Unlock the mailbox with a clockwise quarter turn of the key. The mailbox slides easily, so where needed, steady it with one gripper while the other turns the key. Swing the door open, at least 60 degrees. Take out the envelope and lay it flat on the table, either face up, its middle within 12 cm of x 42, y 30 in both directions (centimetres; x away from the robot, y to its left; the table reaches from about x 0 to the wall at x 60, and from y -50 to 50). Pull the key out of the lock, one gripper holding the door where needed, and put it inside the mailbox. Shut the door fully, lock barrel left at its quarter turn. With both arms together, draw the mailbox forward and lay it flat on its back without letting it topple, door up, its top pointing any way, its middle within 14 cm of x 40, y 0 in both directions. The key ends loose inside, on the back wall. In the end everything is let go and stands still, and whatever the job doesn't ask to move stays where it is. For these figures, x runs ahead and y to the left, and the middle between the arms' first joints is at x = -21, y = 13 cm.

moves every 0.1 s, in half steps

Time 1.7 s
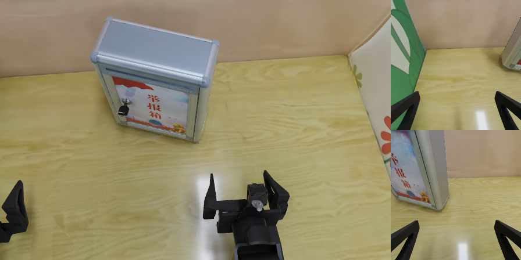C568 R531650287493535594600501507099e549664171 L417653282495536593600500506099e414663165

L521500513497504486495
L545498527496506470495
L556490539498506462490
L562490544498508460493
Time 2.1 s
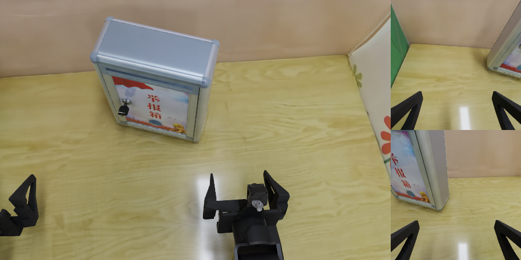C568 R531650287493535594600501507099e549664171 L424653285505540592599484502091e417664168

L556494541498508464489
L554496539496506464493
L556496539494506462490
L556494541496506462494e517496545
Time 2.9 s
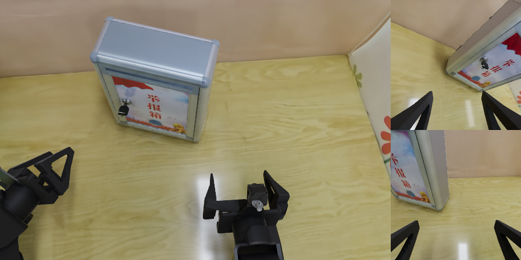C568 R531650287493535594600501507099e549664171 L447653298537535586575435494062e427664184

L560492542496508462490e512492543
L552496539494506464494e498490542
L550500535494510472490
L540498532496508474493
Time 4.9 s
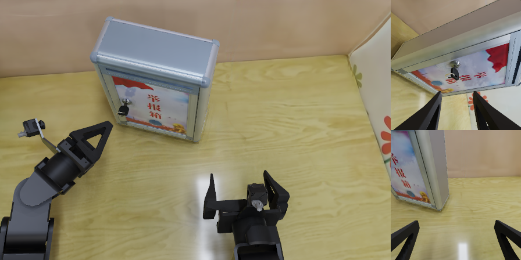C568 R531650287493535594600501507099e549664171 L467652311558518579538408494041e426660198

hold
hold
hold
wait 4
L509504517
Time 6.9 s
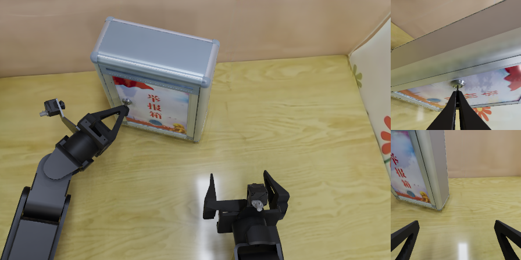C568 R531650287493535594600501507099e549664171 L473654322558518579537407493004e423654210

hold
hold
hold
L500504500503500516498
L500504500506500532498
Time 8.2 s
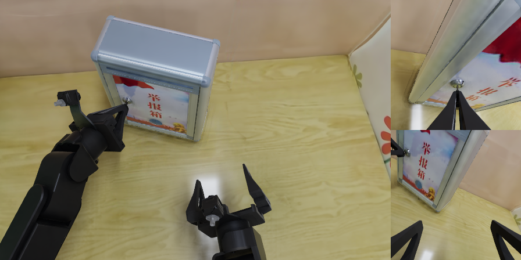C568 R522648287487526596589460523089e559661174 L474654323542537583582446482003e416649217

R474492493512480465494 L496508496508502539498
R474490495510482465500 L496508496506502538498
R474488495512482467495 L496506498506500538498
R472482498514480467500 L496508498508500541498
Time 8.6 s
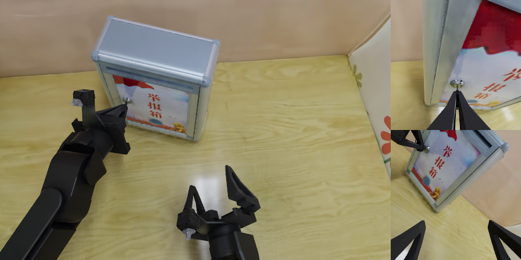C568 R517648285481524595572438530082e566658176 L474654323532542585594472479003e414646221

R474484496512480465494 L494508498508502541498
R472484496514482465500 L494510496506502538498
R472482496514482467495 L494510498503500522522
R470484496512480467500 L494510498500500508522
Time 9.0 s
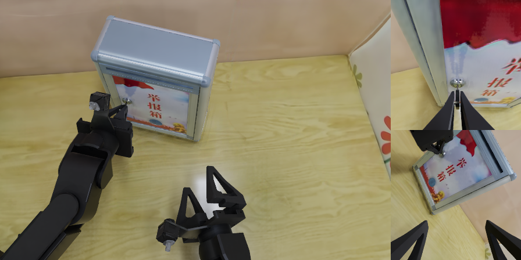C568 R511647284475522594551420533075e572655181 L473655322522544587597495478008e413643224

R474482498514480467494 L486508469495494488528
R474482498514482467500 L481500441494486474515
R484488497509488480500 L493500448497492478508
R480488499507488480500 L490496463499494476506
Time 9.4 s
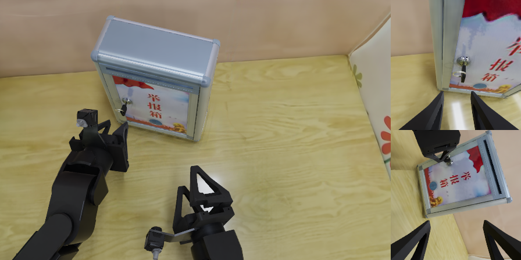C568 R506645284468522592527409531069e577652189 L470657315521546586598484485036e412649216

R478492501510484469500 L471482474498486468505
R468484506514480467493 L457482475498482464500
R469486508514482467493 L459490478498484464500
R461494514514482467492 L455486485498482464500
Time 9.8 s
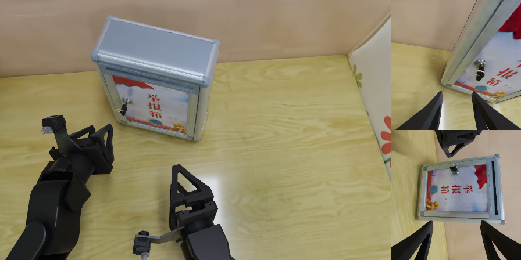C568 R500644285463522590502403524061e579648198 L461656312521543588592461498039e412653208

R457498522512482465500 L457482487500482462500
R458508540510486471494 L457482487500482462500
R457512554507490478500 L461486486498484462500
R457524558503492482494 L467482486500484462500
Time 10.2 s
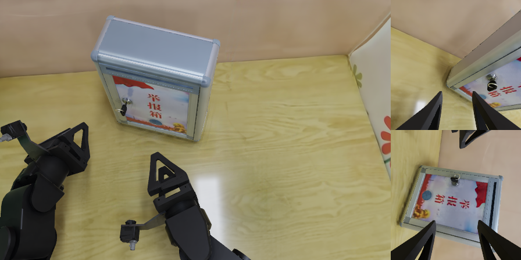C568 R492645292458524588481403517054e577644210 L451654311519540590579440509039e412656202

R445520557503492484500 L463482486500482462500
R466514536501496490500 L483488489499490476500
R470514532500496492500 L485490489501490480500
R470516532502496492500 L482488491501490476500
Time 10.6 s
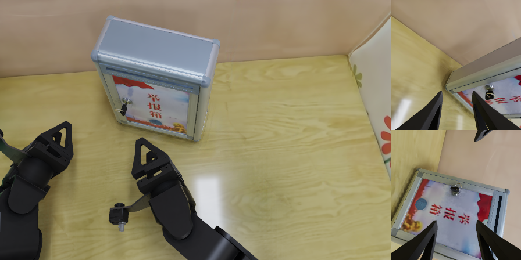C568 R485648300457525587473405514051e572643219 L444652310518537591567427516039e415658198

R464516536502496492500 L481490489499488476500
R475502523 L492492492499494484500
R481504519500498496494 L498490492501496484500
R479508517500496494494 L494492492501494484500
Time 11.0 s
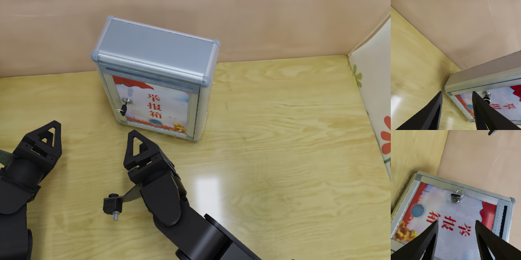C568 R482649304456526586469406513046e568641223 L440651309517536592558421520039e417659196

R477504521502496494500 L495494490501494486500
R479500517 L498496492501496488500
R483504515502498498500 L500496492501496488500
R481506513500498496500 L498496492501496488500
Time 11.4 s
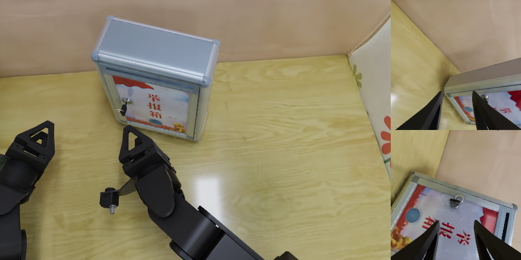C568 R479650307456526586466407511045e566640226 L438651309516535592553418522039e418660195

R483504513 L500496492501498488500e502502492
R481498513502498498500 L498496492501496490500e500502494
R485498509 L498494492
R490502505 L502494492
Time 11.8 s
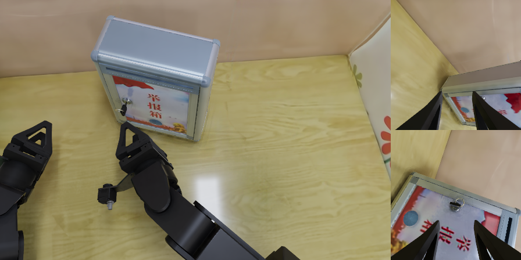C568 R478651309456527586465407511045e565640228 L438650308515535592548416524039e419660195

R490498501 L504498494
R490496501 L504498494
R490496501 L504500494
R490496501 L504500494
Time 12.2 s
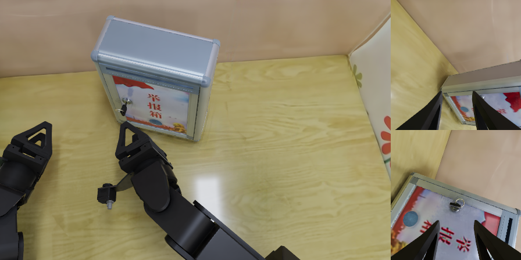C568 R478651309456527586465407511045e564640228 L438650308516535592548416523039e419660194

R492498500
R496500500
hold
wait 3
R493506518
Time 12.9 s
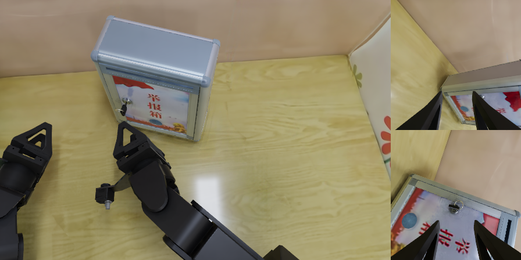C568 R477651309455526585465407510045e563640228 L438650308516534593548415523039e419660194

R486512533502502498500
R483518543
R484520541498504500500
R490522535498504498495
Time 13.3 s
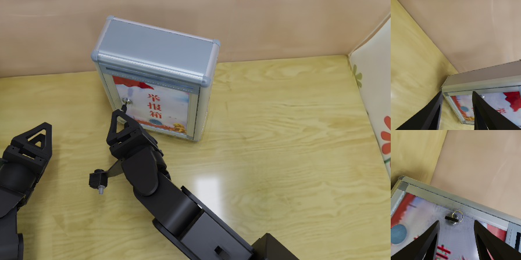C568 R473653317457525586465407510044e558639232 L438650308516534593548415523039e419660194

R492520532498504498495
R497516524498504500495
R497512516500502500495
R500508508500500498495
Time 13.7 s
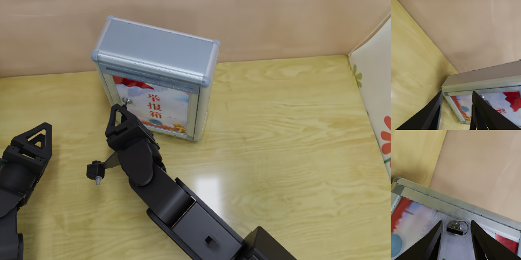C568 R471655321458525587465407510036e554638234 L438650308516535593548415523039e419660194

R504506506
R502500504500500500495
R502500502500502500495
R500502500498502500495
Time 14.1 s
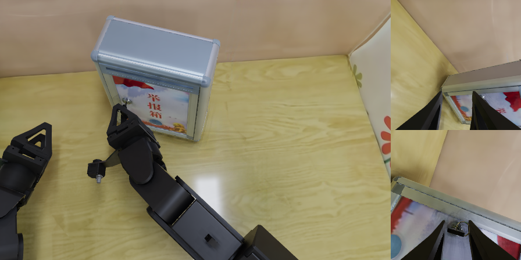C568 R471655321458526587464407510029e554638235 L438650308516534593548415523039e419660194

R500502498498500500495
R502500500500500502495
R504500500500500502495
R504502500498500500495
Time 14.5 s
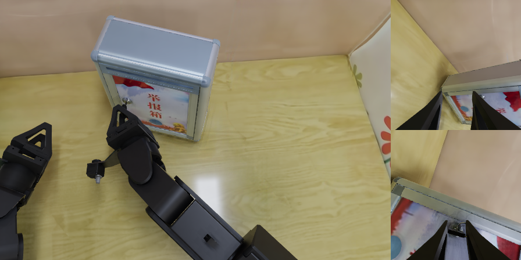C568 R471655321458526587464407510023e554638235 L438650308516534593548415523039e419660194

R504502498500500500495
R502500500500500500495
R504502500500500500495
R504500500500500500495
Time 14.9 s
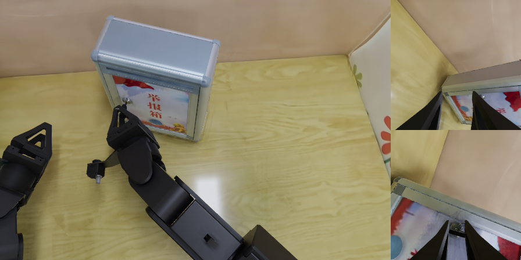C568 R471655321458526587464407511020e554638234 L438650308516534593548415523039e419660194

R501500480504494502509
R500498462508486504500
R509494442512482505500
R516494433514482505500
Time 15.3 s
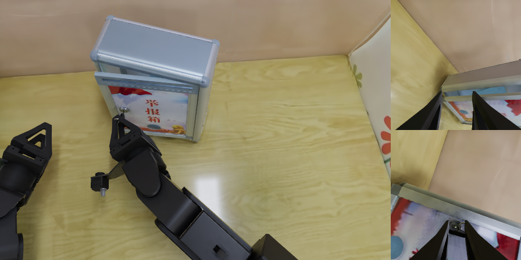C568 R471655314449520584468405503020e559639231 L438650308516534593548415523039e419660194

R524494427514484507500
R532494428514484507500
R523496453510490503500
R530496460508490502500
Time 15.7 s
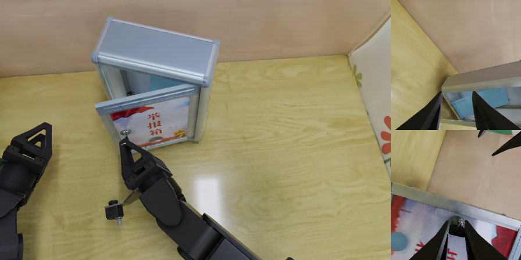C568 R475654303441512580472404493020e569641223 L438650308516534593548415523039e419660194

R537496450510486507500
R536498458508490504500
R538500462506490504500
R544494459508486508500
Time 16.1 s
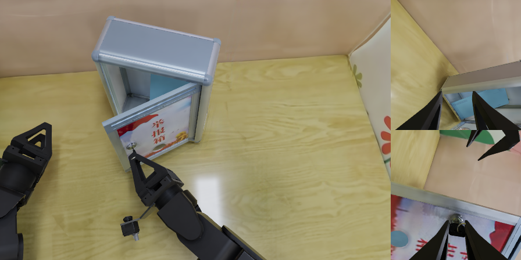C568 R481653295432503574479403485020e577640217 L438650308516534593548415523039e419660194

R544504466504494504500
R552504475502494506500
R558494473503488512500
R557504483502496504500
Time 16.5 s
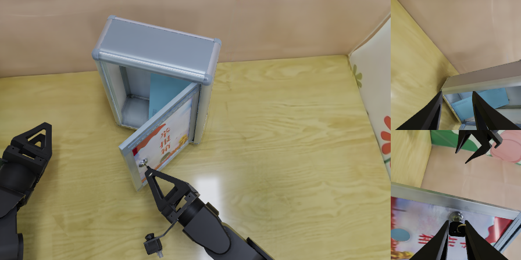C568 R490653288426496568488403481020e586638211 L438650308516534593548415523039e419660194

R563510492498496502500
R567498488499488510500
R562500498
R566508504500498502500
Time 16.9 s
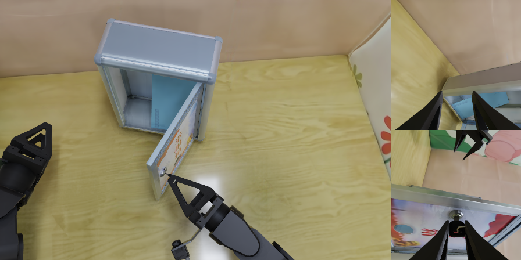C568 R499653285422492562494402481020e592634207 L438650308516534593548415523039e419660194

R568502500498490508500
R562504504
R567504514500498500500
R569500514498490506500
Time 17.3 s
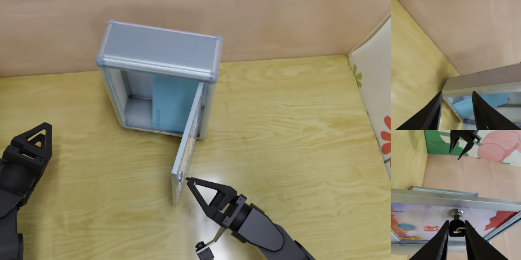C568 R509653284417489555502401483020e596631205 L438650308516534593548415523039e419660194

R563502518
R567504526498498500500
R568498528496490504500
R560500532
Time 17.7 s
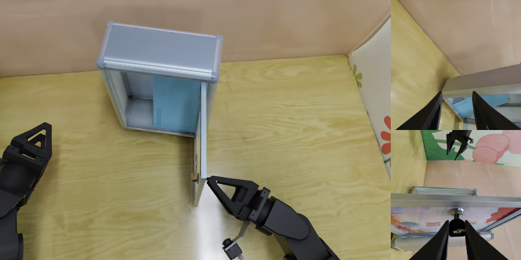C568 R519654286414487549507401486020e598628205 L438650308516534593548415523039e419660194

R558498539498500496500
R550500535494492498500
R540500532498496496500
R540498534498498494500
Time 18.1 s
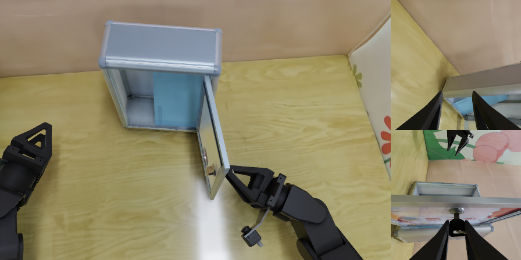C568 R525654290411489544507401489020e598626208 L438650308516534593548415523039e419660194

R536500530496494496500
R536500532498496496500
R527500526
R521500521498502498500
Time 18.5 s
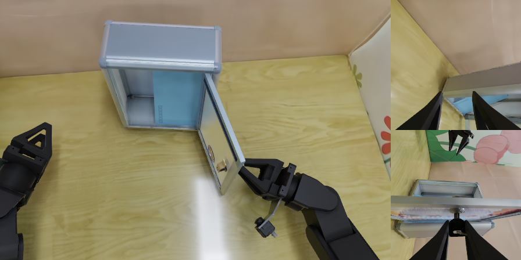C568 R530654293409491540506401490020e598624211 L438650308516534593548415523039e419660194

R517500517496498498500
R521500523
R519500523498500498500
R515500519498498500500
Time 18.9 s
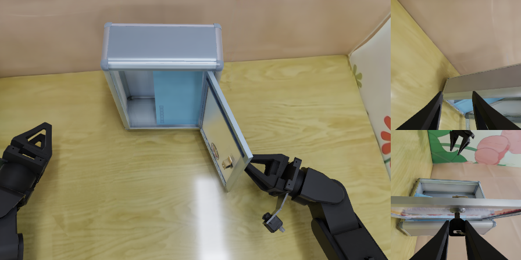C568 R532654295408493537505400492020e598624212 L438650308516534593548415523039e419660194

R513500521498498500500
R507500516
R503500514
R500500508
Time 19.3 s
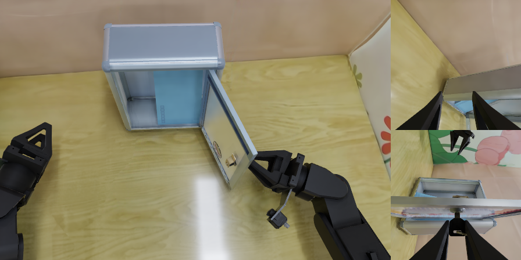C568 R534654297407493536504400493020e597623214 L438650308516534593548415523039e419660194

R500500508
R500500508
R500500508
R500500506
R500498504
hold
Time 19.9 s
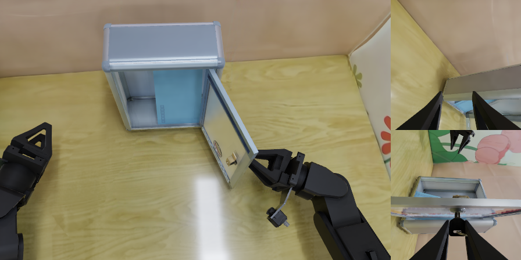C568 R534654298407493536505400493020e597623214 L438650308516534593548415523039e419660194

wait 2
L510504509502502506500e498498508
L541514526505508524500e499492522
L584528545511518547500e500486542
L631542558518530563500e500478562
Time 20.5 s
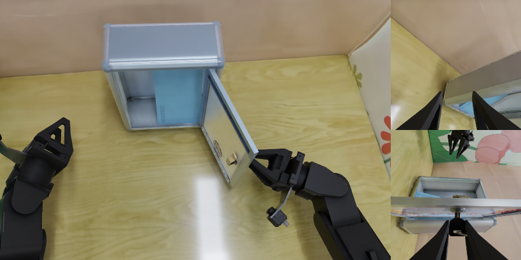C568 R534654298407493537505400493020e597623214 L448652313515529595567427512039e419659198

L657554549524540575500e502472570
L671570530524546577500e504470570
L658582509522548569500e506470562
L626576495519544557500e507474550
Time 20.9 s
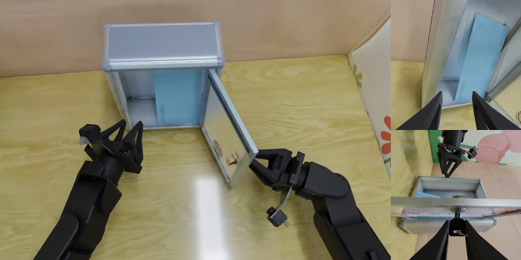C568 R534654298407493537505400493020e597623214 L481662317533520592592470474039e420654209

L570556494510526537500e504482534
L522528501503510516500e499490520
L502504508502502508500
L495494512
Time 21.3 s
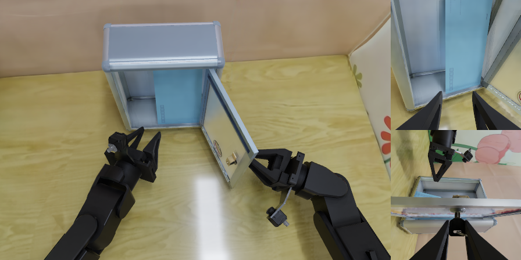C568 R534654298407493537505400493020e597623214 L487668315538522590592479466039e420653212

L497492510
L498496508
L498496506
L498498506
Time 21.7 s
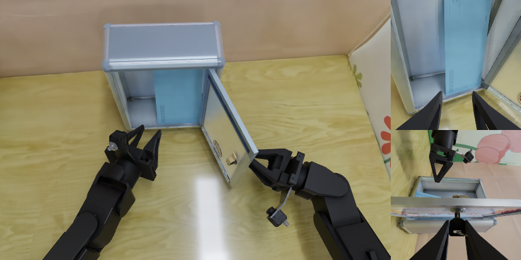C568 R534654298407493537505400493020e597623214 L487667316538521590592481465039e420652213

L496500504
L496502502
hold
hold
L512504527502500500528
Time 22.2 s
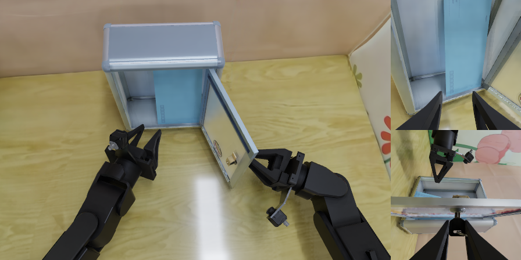C568 R534654298407493537505400493020e597623214 L487667317538521590592482465045e421652214

L527508554502498500528
L527508548498498500516
L534508544
L525520552
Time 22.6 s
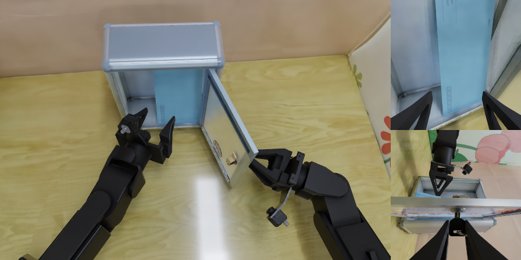C568 R534654298407493537505400493020e597623214 L492668327538519590592484465065e427646223

L522528561494498498500
L525522560
L521524547494498498500e545442557
L518526537494496500500e545442551
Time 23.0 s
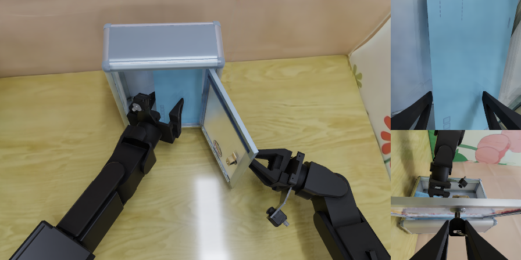C568 R534654298407493537505400493020e597623214 L496670338538519591592481466065e435637234

L517522519496504504500
L520524505494506502500
L508518494496506502489
L505512488498508502489
